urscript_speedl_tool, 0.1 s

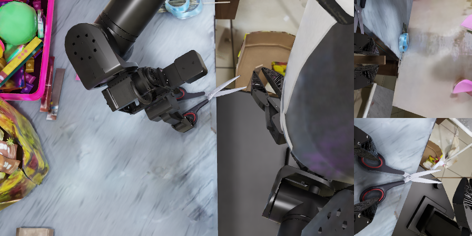R 17 960 319, 40 90 17, 38 0 -92, 71. L 184 904 376, -38 21 90, 92 -1 39, 16. Camera 966, 0 96 29, 100 0 0

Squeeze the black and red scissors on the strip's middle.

speedl(in_tool([0.000, 0.000, 0.000, 0.00, 0.00, 0.00]), a=5) # right
rq_move(68) # right
speedl(in_tool([0.012, 0.007, 0.010, -0.03, 0.01, -0.03]), a=5) # left
rq_move(251) # left
